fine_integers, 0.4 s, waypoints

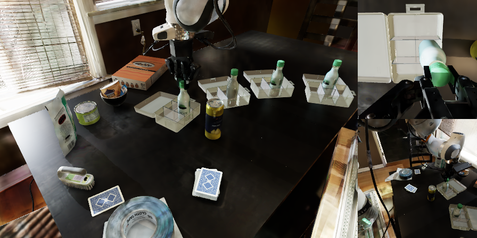R 616 -76 165, 0 0 -100, -100 3 0, 28. Camera 195 495 546, 49 -63 -60, -80 -60 -3
61626,-7580,16526,21792,-22544,-1,2777

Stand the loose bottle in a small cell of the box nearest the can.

61760,-7614,15764,21792,-22592,-15,28
